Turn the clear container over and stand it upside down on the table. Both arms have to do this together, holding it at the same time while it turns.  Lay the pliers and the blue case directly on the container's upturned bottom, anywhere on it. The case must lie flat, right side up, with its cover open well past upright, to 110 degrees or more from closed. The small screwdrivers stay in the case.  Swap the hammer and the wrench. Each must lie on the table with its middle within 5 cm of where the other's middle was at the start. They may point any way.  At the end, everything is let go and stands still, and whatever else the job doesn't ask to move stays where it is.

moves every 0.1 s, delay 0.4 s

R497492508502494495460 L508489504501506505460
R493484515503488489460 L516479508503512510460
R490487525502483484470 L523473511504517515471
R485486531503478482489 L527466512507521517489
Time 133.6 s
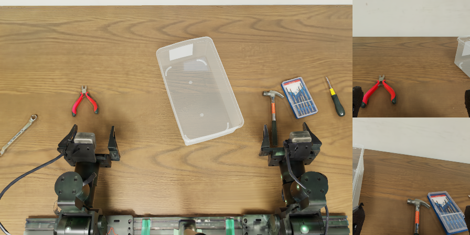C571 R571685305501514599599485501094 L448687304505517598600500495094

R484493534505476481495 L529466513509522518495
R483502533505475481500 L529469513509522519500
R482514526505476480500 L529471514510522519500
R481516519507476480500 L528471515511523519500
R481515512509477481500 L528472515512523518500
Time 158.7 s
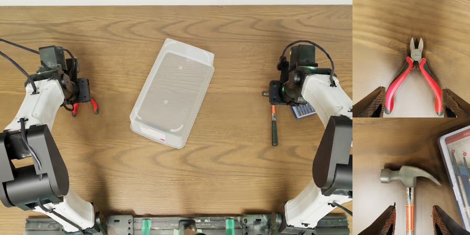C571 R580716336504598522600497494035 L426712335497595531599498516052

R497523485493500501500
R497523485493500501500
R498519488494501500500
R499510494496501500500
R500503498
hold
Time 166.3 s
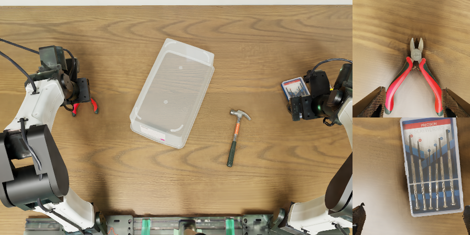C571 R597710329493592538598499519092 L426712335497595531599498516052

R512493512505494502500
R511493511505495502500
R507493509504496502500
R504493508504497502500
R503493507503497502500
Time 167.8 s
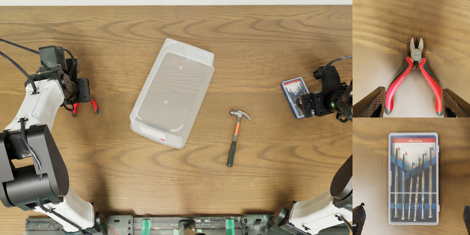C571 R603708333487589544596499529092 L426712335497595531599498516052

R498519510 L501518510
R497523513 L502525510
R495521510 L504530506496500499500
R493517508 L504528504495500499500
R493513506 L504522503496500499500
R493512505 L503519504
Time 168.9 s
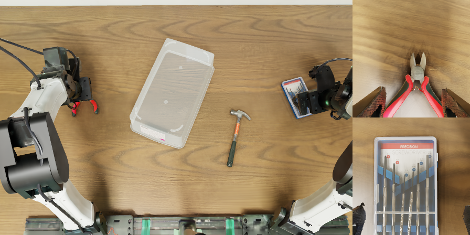C571 R603717338487589544596500529092 L425719340497595533599498516052

R494508502 L504513504
R495506501 L504510503
R496504500 L504508503
R496504500 L504508503
R496504500 L503506504
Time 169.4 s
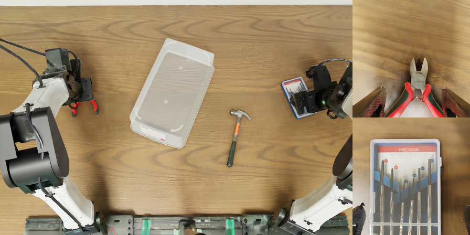C571 R603720340487589544596500529092 L425722341497595532599498516052

R496504500 L501502504
R496504499 L500499504
R497504498 L499499503
R498504497
R498504497
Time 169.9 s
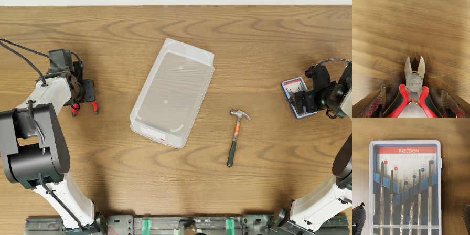C571 R603720340487589545596499529092 L426724340498595530599498516052

R498504497
R499503498
R499501499
hold
hold
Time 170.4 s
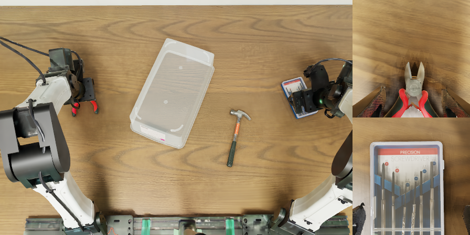C571 R602720340488589544596499528092 L426724341497595531599498516052

hold
R500499500500500500495 L500500500500500500495
R500499500500500500495 L500500500500500500495
R500500500500500500492 L500500500500500500492
R500500500500500500492 L500500500500500500492
R500500500500500500492 L500500500500500500492
R500500500500500500492 L500500500500500500492
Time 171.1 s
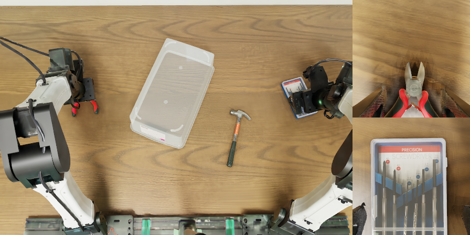C571 R602721340488589543596499528089 L426724341497595531599498516049

R500500500500500500492 L500500500500500500492
R500500500500500500492 L501500499500500500492
R500500500500500500492 L501501498500500500492
R500500500500500500492 L501501497499500500492
R500500500500500500492 L501502496499500500492
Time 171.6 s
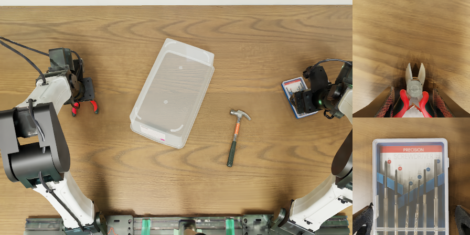C571 R602721340488589543596499528075 L426724342497595531599498516035

R500499500500500500495 L501502496499500500492
R500499500500500500495 L501502496499500499492
R500500500500500500506 L501502496499500499492
L501502497499500499492
L501502497499500500495
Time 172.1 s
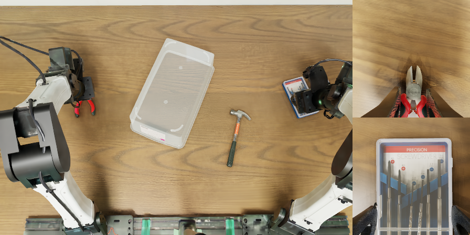C571 R602721340488589543596499528069 L426724342496595532599499516024

L501502497499500500506
L504487496
L508472495499502500500
L509462497
L515452506505504501500
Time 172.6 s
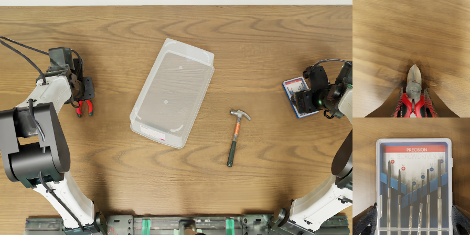C571 R602721340488589543596499528069 L426724342496595532599499516021

L520444514510506501500
L524442515511507501500
L526443513510507501500
L527445510509507501500
L527446510509507500500
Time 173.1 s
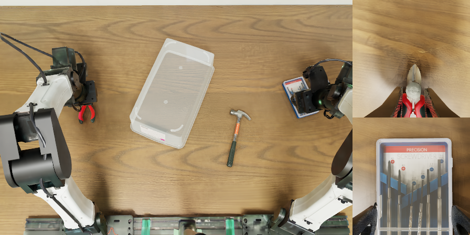C571 R602721340488589543596499528069 L430719335498598522599499513021

L527445510509507500500
L527445509509506500500
L527446508510506500500
L528446507510506500500
L529446506509507500500
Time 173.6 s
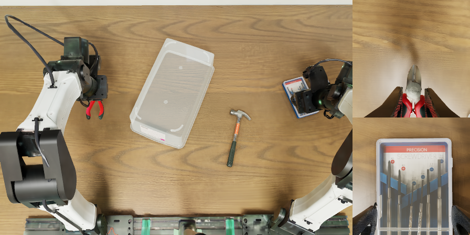C571 R602721340488589543596499528069 L442706334501597523600499502021

L529447506509506499500
L533454505509506499500
L536461502509506499500
L536467500508506499500
L536474499508505499500
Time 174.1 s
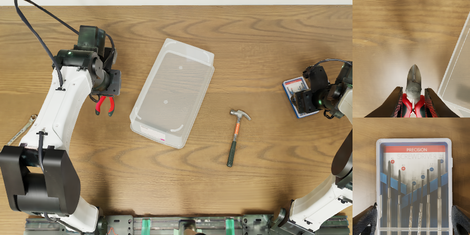C571 R602721340488589543596499528069 L454693332504597523600498491021

L536479500509505499500
L537482499508505499500
L537487499508505499500
L537492498507505499500
L536496497506504499500
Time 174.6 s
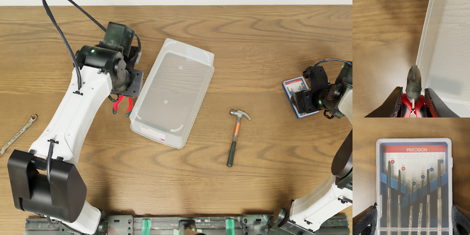C571 R602721340488589543596499528069 L469688330507597523598497480021

L522498498504502500500
L516504499503501500500
L514508501503501500500
L513510501
L509512501
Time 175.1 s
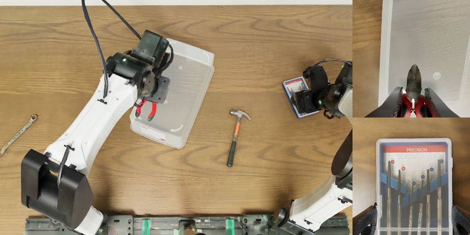C571 R602721340488589543596499528069 L486687327511596526595497469021

L503513503
L500513503
L500510504
L500509504
L501508504
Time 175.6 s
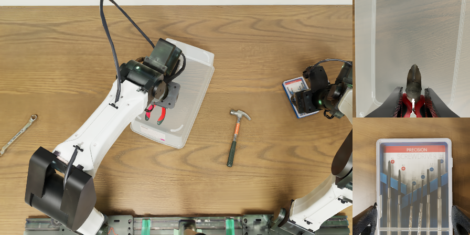C571 R602721340488589543596499528069 L491691326513595528594497467021

L500508504
L500508504
L500505504
L500502504
L500500504
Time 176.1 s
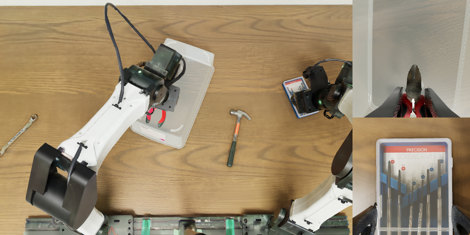C571 R602721340488589543596499528069 L491696326512595527595497468021

L501499505
L500499505
L501499505
L501499504
L501499503
L500498502
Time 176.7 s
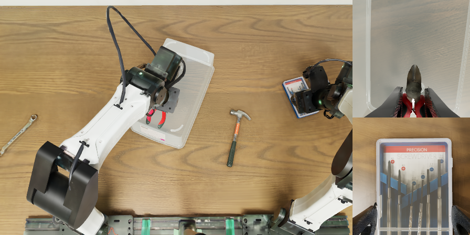C571 R602721340488589543596499528069 L491698325512595527595497468021

L500498502
L501498502
L501498502
L501498501
L501498501
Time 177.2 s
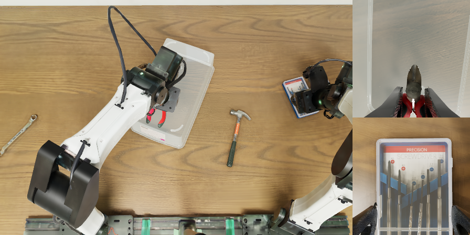C571 R602721340488589543596499528069 L491698326511595528595498468021

L501498501
L501498501
L501498501
L501498501
L501498501
L501498501
L501498501
L501498501
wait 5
R500484500 L500497500500501500540
R499469500 L500493500500501500540
R499458502 L499492499500501500522
R486449511505502498500 L498479498
R473444520508504496500 L498465497
R463447521508505497500 L499467507498500494495
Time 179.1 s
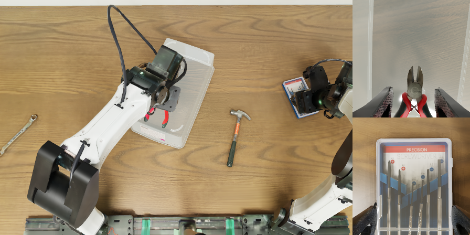C571 R601721339487590541596501528069 L492697327512595529595498468050

R465455518507506498500 L498478514496499489495
R470461515505508498500 L496496516491499484492
R471463514505509498500 L495509519487500480492
R470461516506509498500 L498514518484501477492
R469459516507509498500 L501512518484502475492
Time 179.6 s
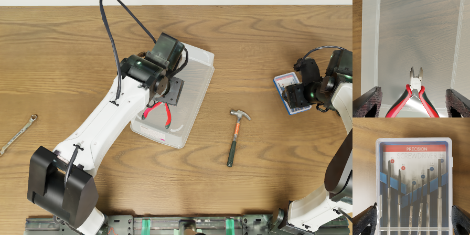C571 R589710339486591539596502529069 L492686329513594530595496469058

R469458516507509498500 L504508518485502474492
R469458516507509498500 L505505518487502473492
R470458516507509498500 L505505518487502472492
R470458516507509499500 L504504518487502472492
R469459515507509499500 L503504519487501471492
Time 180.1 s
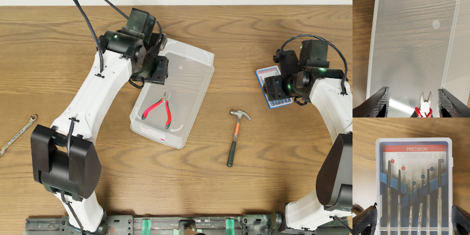C571 R573704341489592538597501524069 L489688340534592519593471477044

R468461515507509499500 L503503520487501471492
R468465515507509499500 L503501520487501471492
R468469515506509499500 L503500522488500470492
R467476515504510499500 L503502520491500472492
R466480515503510499500 L503505517492500474492
